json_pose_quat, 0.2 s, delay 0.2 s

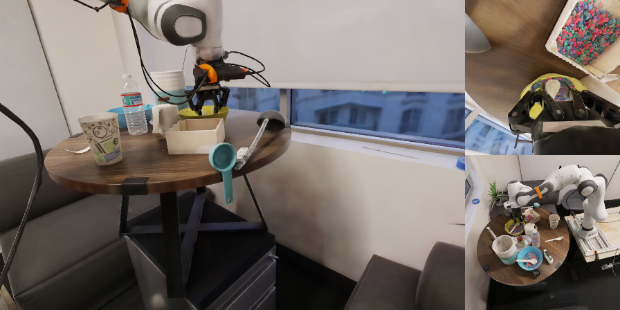R 666 -62 52, 12 21 -97, -87 50 0, 49. Camera 95 -598 223, 73 57 -37, 60 -80 -6
{"arm": {"position": [0.666, -0.062, 0.052], "rotation": [0.104, -0.496, 0.860, 0.062], "gripper": 0.049}}

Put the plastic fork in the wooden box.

{"arm": {"position": [0.662, -0.058, 0.103], "rotation": [0.099, -0.476, 0.872, 0.059]}}
